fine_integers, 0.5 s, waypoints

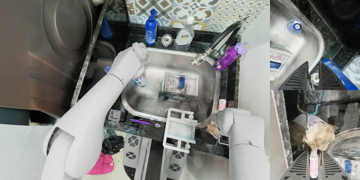R 481 -274 248, 19 -29 -94, 1 96 -29, 39. L 749 174 304, 52 -2 -85, 69 60 41, 35. Camera 354 65 1027, 23 16 -96, 22 -97 -11
48146,-27437,24768,-270,29227,-4361,3924,74884,17358,30417,11798,23458,3137,3457

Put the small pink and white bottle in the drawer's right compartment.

48328,-27430,24731,-222,29189,-4377,0,74885,17376,30427,11812,23443,3133,3560
